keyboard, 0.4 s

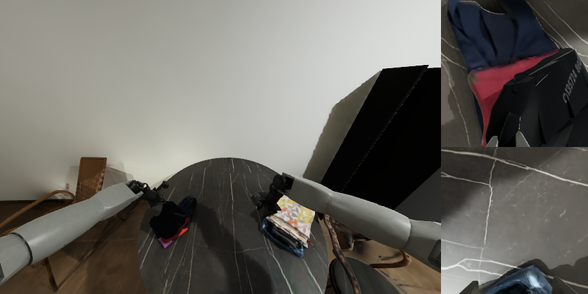R 217 609 395, -33 94 -8, -26 -1 97, 44. L -341 659 494, 39 87 31, 65 -2 -76, 10. Base. Camera 870, 0 49 87, 100 0 0

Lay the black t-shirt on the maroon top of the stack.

R> z2 L> a16 f35 w23 x10
